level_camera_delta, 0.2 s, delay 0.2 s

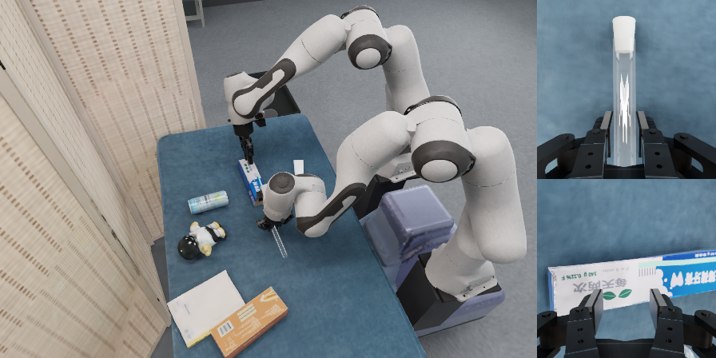R -81 1018 982, 13 93 -36, 31 -38 -87, 40. L 17 1077 699, -6 98 20, 94 -1 33, 19. Camera 1116, 0 76 65, 100 0 0

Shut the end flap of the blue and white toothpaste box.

R499508500500500500499 L495501508500500500482
